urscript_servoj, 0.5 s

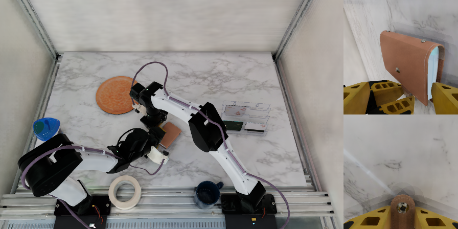R joints 49 143 124 -72 0 -1, 322 49 13, -1 -1 -100, 75 -67 0, 20. L joints -49 88 24 30 -6 87, 250 27 47, 60 -57 -56, -40 39 -83, 59. Camera -164 -6 944, 51 -2 -86, -1 -100 1
servoj([0.8523, 2.4872, 2.1723, -1.2627, 0.0005, -0.0257]) # right
rq_move(199) # right
servoj([-0.8569, 1.5339, 0.4163, 0.5278, -0.1027, 1.5255]) # left
rq_move(92) # left

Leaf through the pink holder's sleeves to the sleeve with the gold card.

servoj([0.8547, 2.4852, 2.1713, -1.2645, -0.0002, -0.0227]) # right
rq_move(219) # right
servoj([-0.8499, 1.5688, 0.4473, 0.5201, -0.0978, 1.5306]) # left
rq_move(90) # left
